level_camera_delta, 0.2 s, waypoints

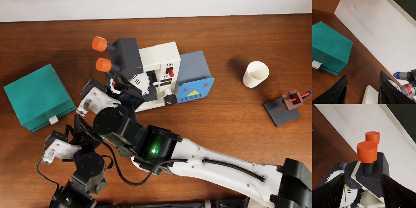R -100 579 285, -30 26 92, 65 -65 40, 51. L -218 683 212, -42 16 89, 66 -62 42, 45. Camera 888, 1 93 37, 100 -1 0

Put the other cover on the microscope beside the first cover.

R533508484497502515501 L500500500
